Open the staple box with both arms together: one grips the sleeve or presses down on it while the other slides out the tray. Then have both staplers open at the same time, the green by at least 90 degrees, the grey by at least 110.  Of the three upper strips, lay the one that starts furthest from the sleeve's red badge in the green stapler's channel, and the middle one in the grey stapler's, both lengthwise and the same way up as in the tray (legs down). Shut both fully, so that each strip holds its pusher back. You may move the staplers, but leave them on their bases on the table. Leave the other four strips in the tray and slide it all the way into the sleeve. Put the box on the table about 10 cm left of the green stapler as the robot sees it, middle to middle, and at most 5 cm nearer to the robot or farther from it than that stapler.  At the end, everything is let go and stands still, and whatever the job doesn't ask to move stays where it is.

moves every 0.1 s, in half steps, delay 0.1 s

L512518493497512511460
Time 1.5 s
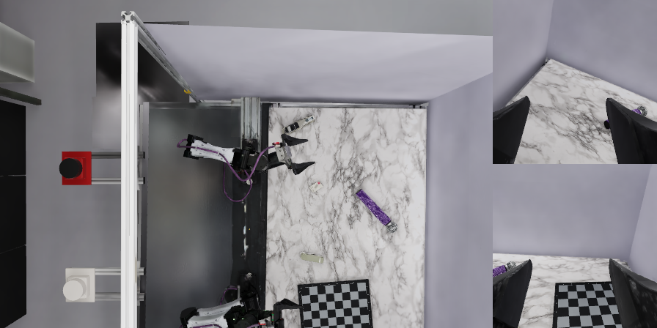C593 R531913104592461502500496400085 L539914262594486531526471408085

L523536484496526521460
R503512528498496508465 L531544477494534525460
R505526555495494515465 L532540460492542526475
R509536576495494522475 L528528446489548521480
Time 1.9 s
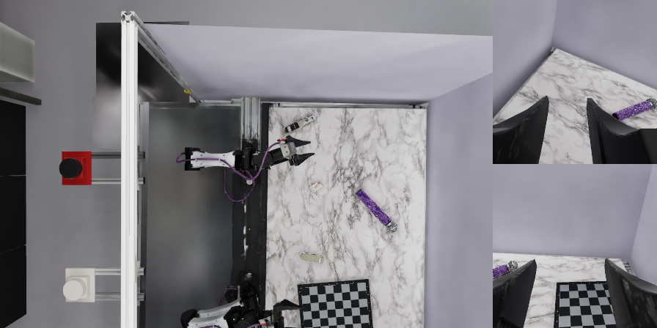C593 R530914108592462506505496400064 L542920265595496530528474408037

R511532538492510519500 L518508445491542512492
R516528511494526517500 L516502453492538510500
R516524511498526515500 L515502459492536510500
R510526543499512517500 L520504463492536510500
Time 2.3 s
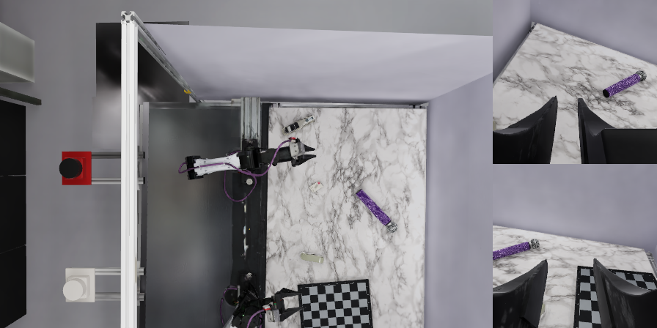C593 R532920121596475514512492401050 L546927259599510511513472405023

R510524543498506515500 L515500470493530509500
R509526542499506514500 L514500466493532509500
R508520544504504514500 L513496464495534508500
R508520563506498517500 L517498466495534508500
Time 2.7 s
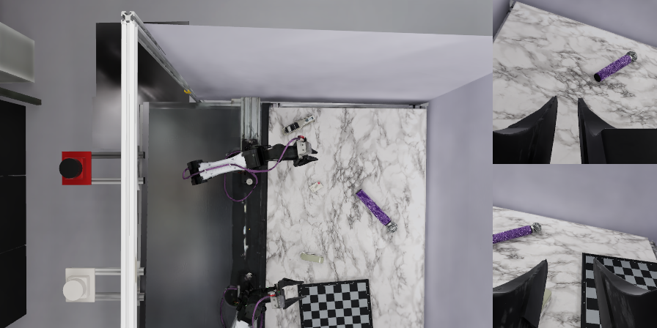C593 R533927130598487515513485402050 L548932257598519499505468405023

R506512557508496514500 L514496473497530507500
R507504559511496514500 L515498470500530507500
R505502560514496515500 L514496473500532507500
R506506573512494521500 L518498471500534507500
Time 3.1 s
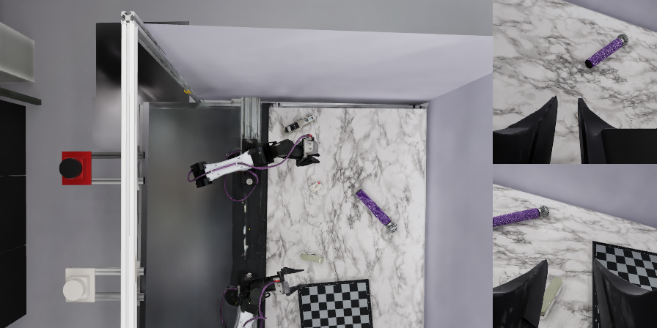C593 R535933141598497519518483403050 L551937254595528487498464407023

R505506562510496517500 L514496477500528504500
R504518565507494519500 L513500476501530506500
R503522568507494519500 L512498474501532506500
R505518579508492521500 L516498476500534507500
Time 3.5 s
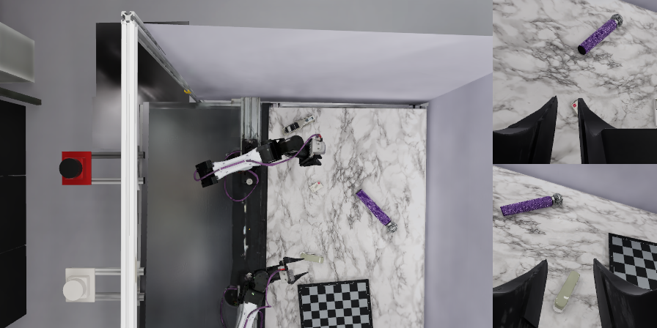C593 R536939150598507521522482404050 L553942252591536477492461408023

R504510570509492518500 L513492478501528502500
R503516571507490519500 L513500478500530504500
R504516572508490521500 L512504477500530507500
R506520587507490524500 L515500475500534507500
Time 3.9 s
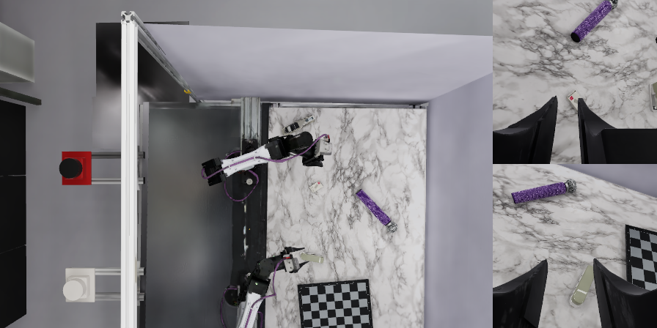C593 R537944161596518524527483405050 L556947250583543465485457411023

R504518572505490520500 L513496478499530503500
R503522571505490520500 L510502478499530505500
R504520572505490520500 L509502476497532507500
R509520585504492523500 L514504473495534508500
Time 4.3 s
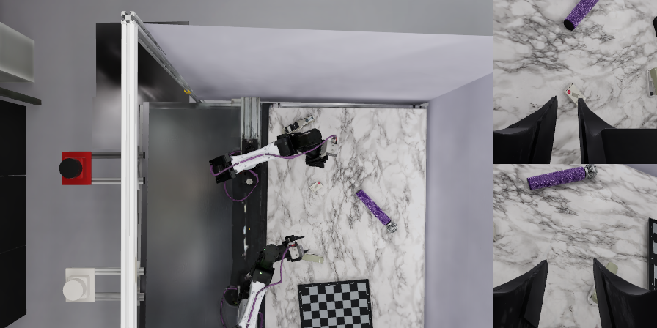C593 R538950171592528527532484407050 L558951249576549457480455413023

R508516572505494520500 L512502477496530505500
R506522569503494521500 L508506474496530505500
R506522569503492521500 L509504472496534505500
R510524583504492523500 L514506468495536508500
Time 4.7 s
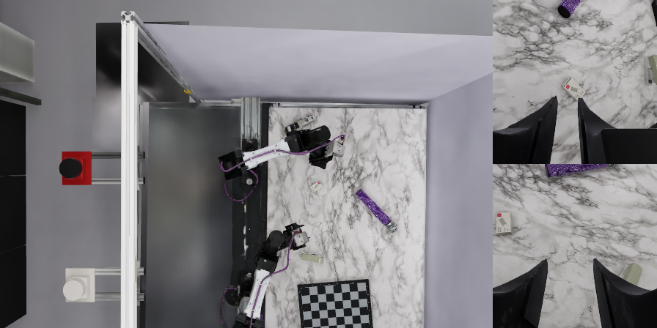C593 R539956182587538530538485409050 L560955248567554449476451416023

R511520568505494520500 L510502471494532506500
R513524564503494521500 L505506469493532509500
R515524563502494522500 L503504470491534508500
R520526576503494524500 L509508469490536511500
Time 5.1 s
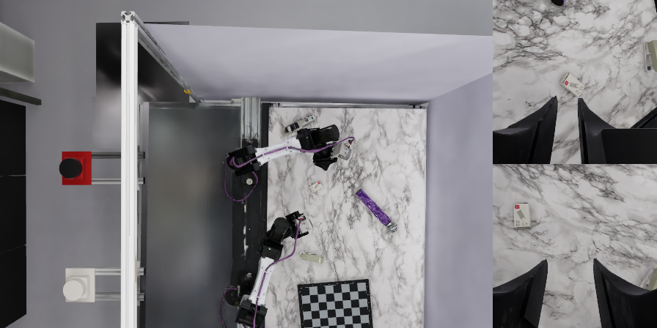C593 R540962193581548533544487411050 L563960246556558441471448420023

R516522562502496520500 L506506471491532508500
R514528559501494521500 L499508468489532509500
R517530560499494522500 L498504466489532509500
R523530573501494525500 L506506466488534512500
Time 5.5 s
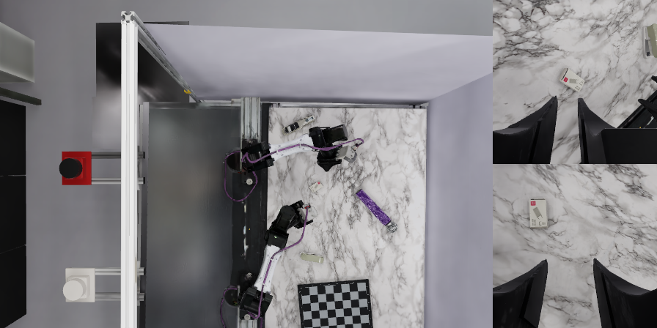C593 R541969203574557535548490413050 L564965244544562434467444425023

R522526559502496520500 L503504470489530509500
R520536549499496522500 L498508469487530510500
R522542545499494522500 L495508468487530513500
R530540554500494523500 L500506465485532514500
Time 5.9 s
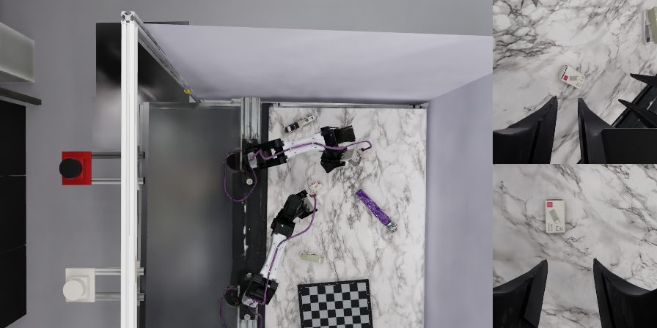C593 R544977214565567536553494415050 L566970242529564429462439430023

R528536546501496521500 L499504468486528511500
R517520525501498513500 L494510466483530515500
R506498510502500508500 L491508466484530516500
R506480506507502503500 L496510465483530517500
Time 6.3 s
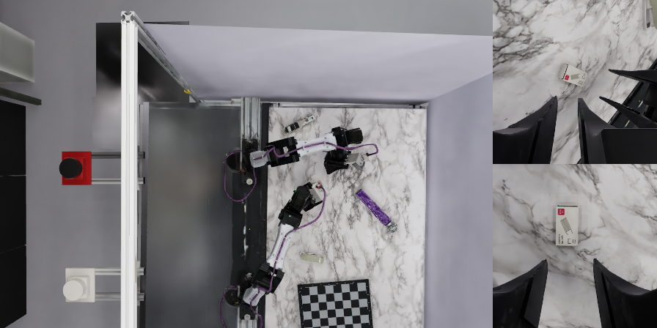C593 R546985218559573536555496417050 L568975240517564425460435435023

R509474507507502500500 L489502467485524514500
R511474507507502500500 L483496471484520512500
R511474507506504499500 L483488475486518511500
R513474506506504499500 L488488477485518509500
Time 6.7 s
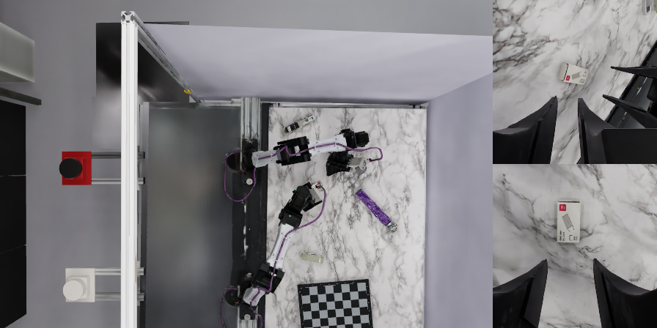C593 R546984219557573536556497417050 L568980238503563423458431442023

R512480504506504499500 L487494475486518511500
R507490500 L482496474487516513500
R503494498 L483494475487516513500
R500494500 L486490476487514510500
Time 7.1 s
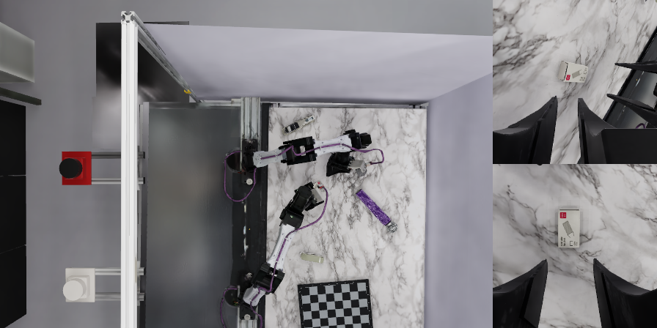C593 R547983219558572537554499416050 L567982237494562421458427446023

R498496501 L489486481488510507500
R498496501 L487482482490506506500
R498496501 L489476486491504505500
R498496501 L493476485490502503500
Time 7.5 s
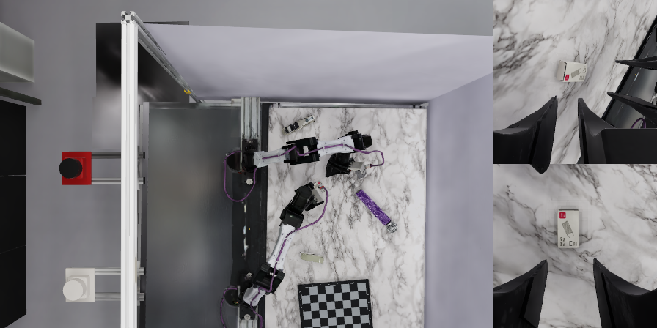C593 R547983219558573537554499416050 L567984236491561421457426448023

R498496501 L493476485490502503500
R498496501 L493478485490502503500
R498496501 L493480485492502502500
R500496500 L496486486492500502500
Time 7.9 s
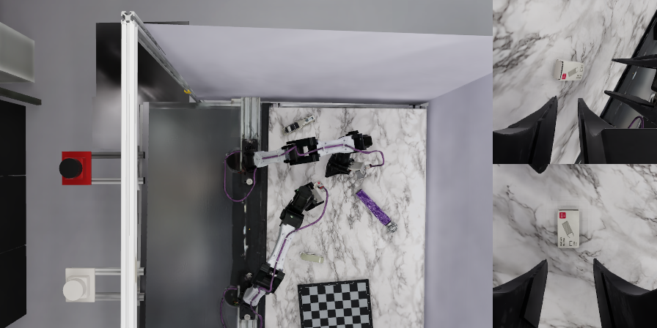C593 R547983219558573537554499416050 L566982236490560420457425449023

R500496500 L497492490494500501500
R498496501 L500494496
R498496501
R500496500
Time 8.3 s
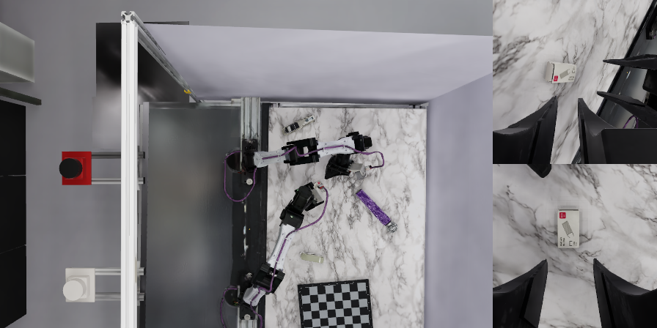C593 R547983219558573537554499416050 L565981234489557419458423452023

R500496500 L504502502
R500496500 L502502503
R500496500 L502502503
L501504502
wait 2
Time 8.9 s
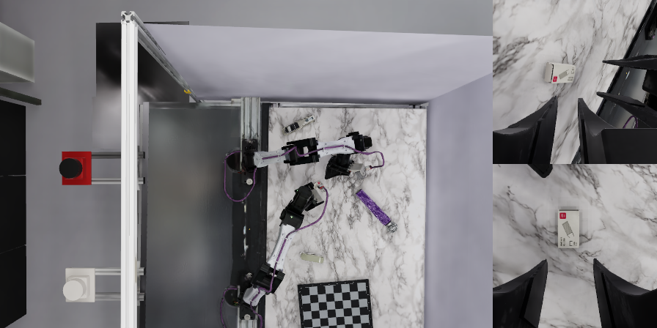C593 R547982219558572537554499416050 L566980234489557418458423452023

hold
hold
hold
hold
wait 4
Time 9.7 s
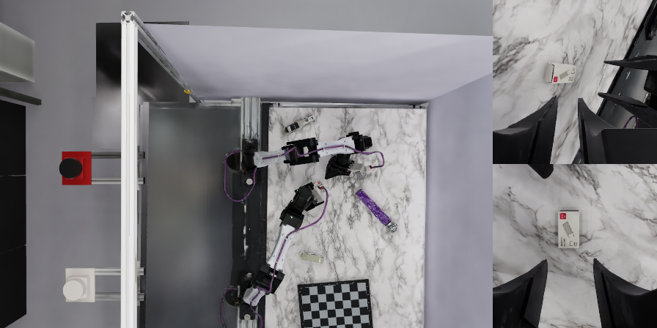C593 R547982219558572537554499416050 L566981234489557418457423452023

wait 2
R511524510
R523542519
R530554526
R528556523
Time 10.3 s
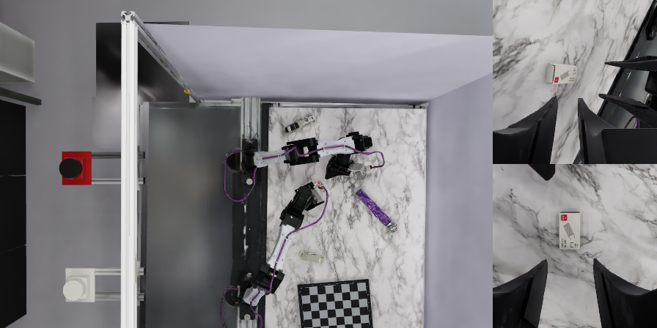C593 R548982220559571538554500416050 L566981234489557419457423452023

R526562520
R521556515
R520548518
R519548516
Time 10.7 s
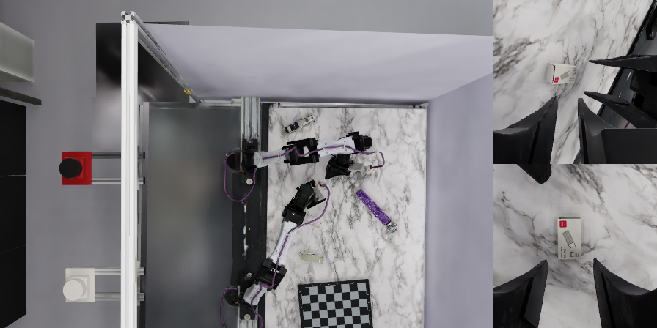C593 R550988222559572537554499416050 L566981234489557419457423452023

R518548515498500501500
R517546513
R517546513
R517544513
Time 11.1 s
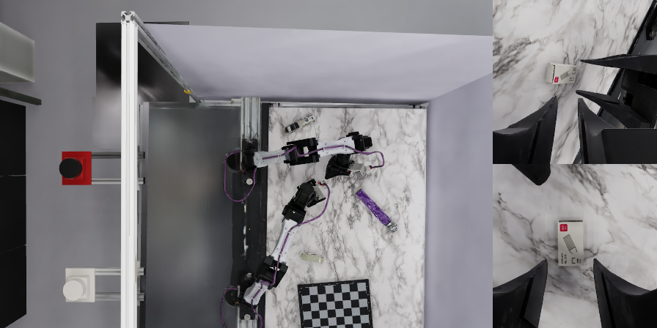C593 R550992223559572537553499415050 L566981234489557418457423452023

R519540512
R518534510
R515528510
R512526509
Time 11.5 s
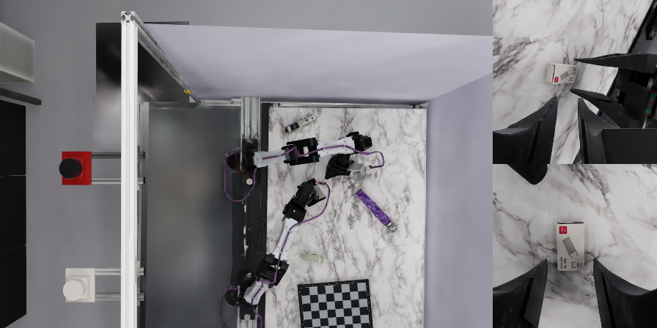C593 R551994223559572536553499415050 L566981234489557418457423452023

R512526509
R510526505
R505518501
R503506501
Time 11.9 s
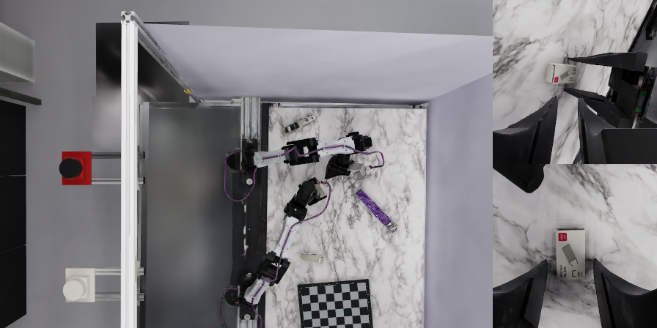C593 R553997224559573536553499415050 L566981234489557418457423452023

R500494504
R499496503
hold
hold
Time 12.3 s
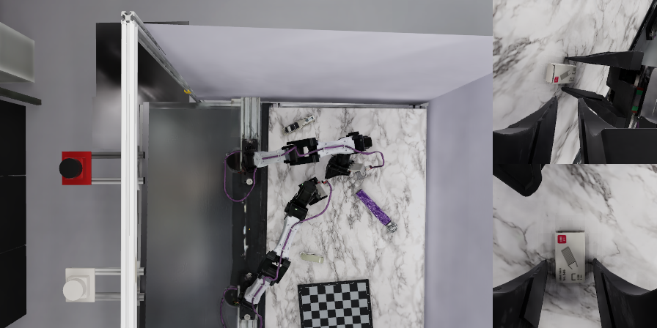C593 R553997224559572536553499416050 L566981234489557418457423452023

hold
R497500499500500500476
R497500499500500500476
R499500498500500500483
R497500499500500500495
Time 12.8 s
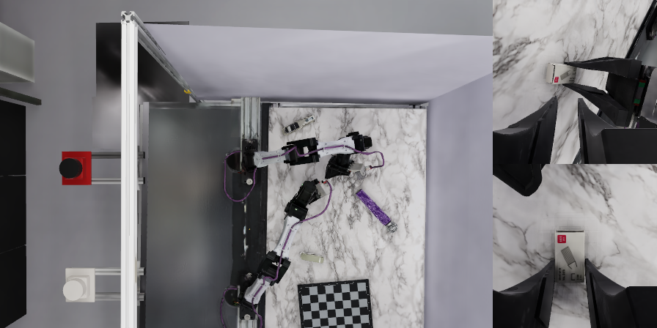C593 R553997224559572536554499416032 L566981234489557419457423452023

R499500498500500500495
R499500498500500500495
R497500499500500500505
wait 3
R499488498
R497478499
R497466499500492500500
R497456499500486500500
R498448497499478498500
R500440496500474500500
R503454493502474499500 L502514499
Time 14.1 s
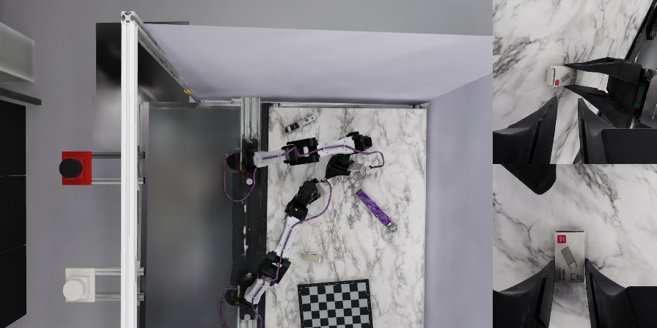C593 R552996225556573540559499419032 L566981234489557419457423452023

R504474491502474499500 L502528496
R501498490500472500500 L499542494
R498510497502470499500 L498548489
R499500503503478498500 L498544485
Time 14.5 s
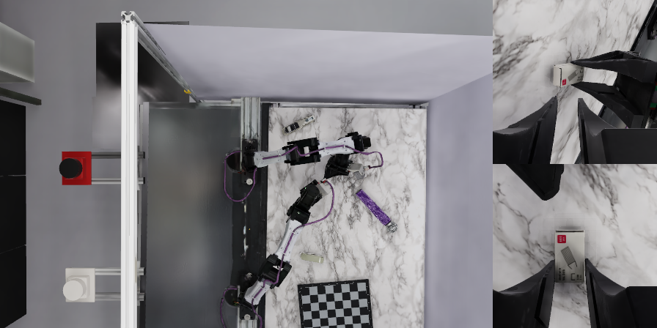C593 R552997223549574545569498428032 L564985234488557418460422452023

R502492508505486497500 L501538483
R500492504503492498500 L504530484500502493500
R499492503503494498500 L506520487500502493500
R500496500 L507516489500502493500
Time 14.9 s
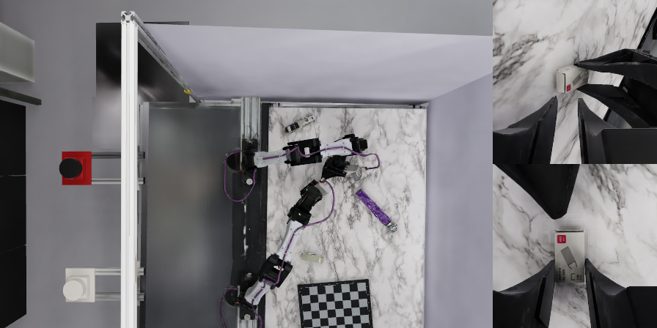C593 R553997224548573549573499431032 L563990232488557419460422452023

R500496500 L504516488
R501498497 L502516487
R501500497 L501516486
R500502496 L501516486
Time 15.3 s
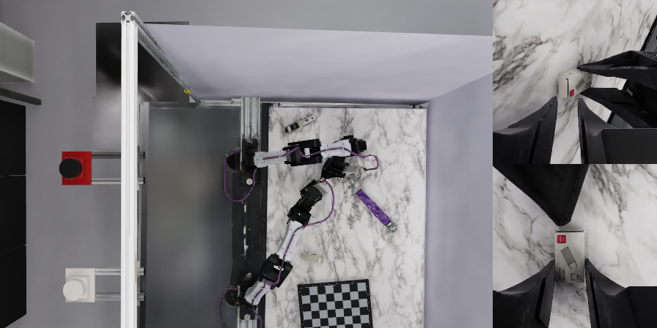C593 R553997224548572550573499432032 L562993231488557419459423452023

R500502496 L504512488
R500502496 L505506490
R499502494 L509500492
R499502494 L508498493
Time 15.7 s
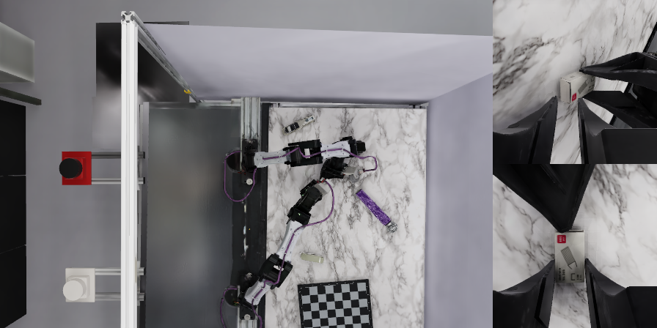C593 R553997224548572550573499432032 L562994231488558419459423452023

R499504494 L508498493
R499504494 L508498493
R499502494 L506498494
R499502494 L506496494
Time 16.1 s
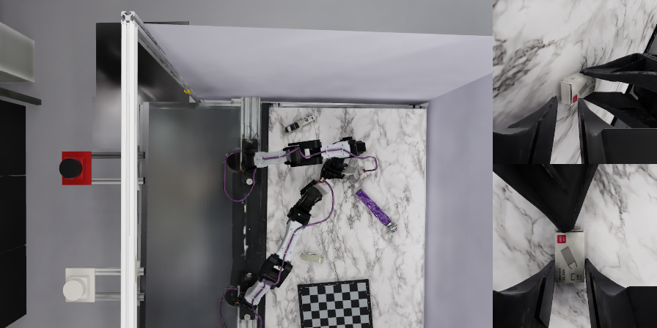C593 R553997225548571551574499432032 L562995230488558419458423452023

R499504494 L505496497
R499504494 L503496498
R499502494 L503496498
R499504494 L503496498
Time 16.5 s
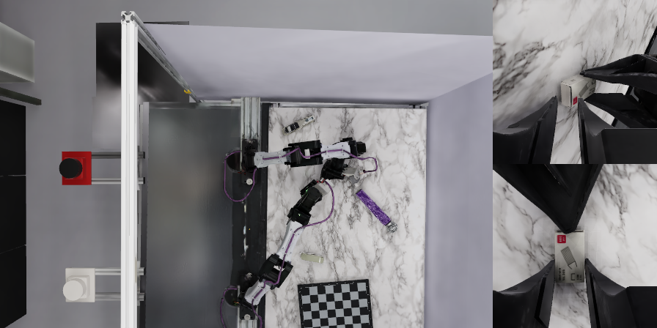C593 R553997224548571551574499432032 L562995230488558419457424452023

R499502494 L502496499
R499502494 L502496499
R499502494 L502496499
R499502494 L502496499
R499502494 L502496499
R500502496 L502496499
R500502496
R498502497
R498502497
R498502497
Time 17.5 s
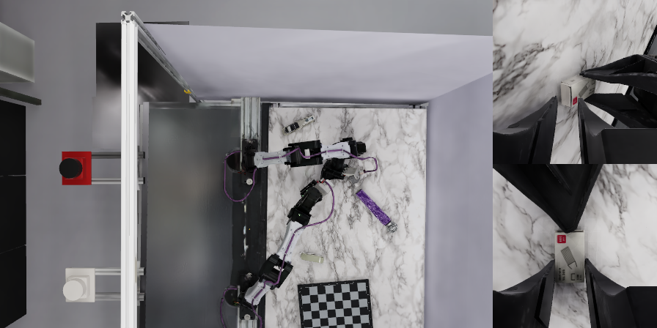C593 R553997224548571551574499432032 L562995230488557419457423452023

R498502497
hold
hold
hold
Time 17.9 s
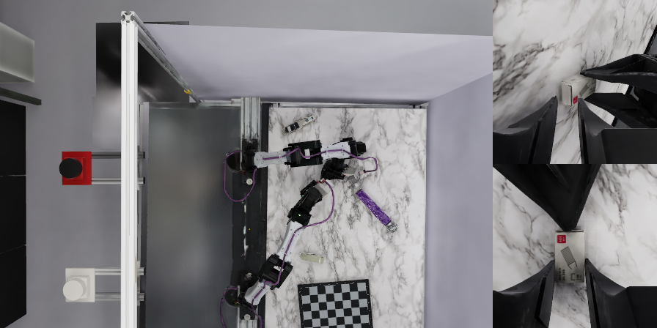C593 R553997224547572551574499432032 L562995230488557419457423452023

hold
L495498496
L490498492
L486500488
L482498485
L484498484
L486496485
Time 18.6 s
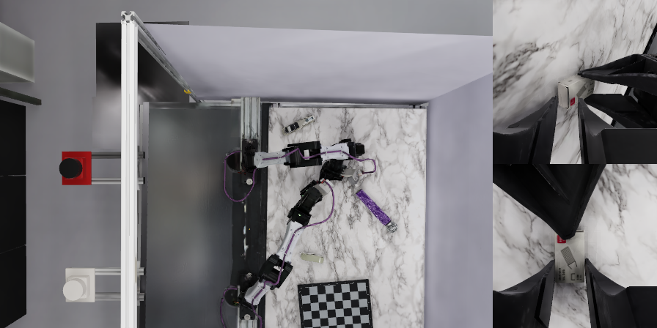C593 R553997224547572551574499432032 L560995228488557419458423452023

L486498485
L486500485
L487500487
L491502489
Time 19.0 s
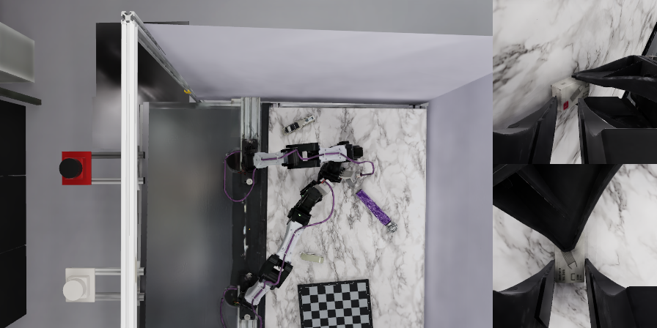C593 R553997224547572551574499432032 L558995226488557419457423452023

L492502491
L492502491
L491504493
L494504494
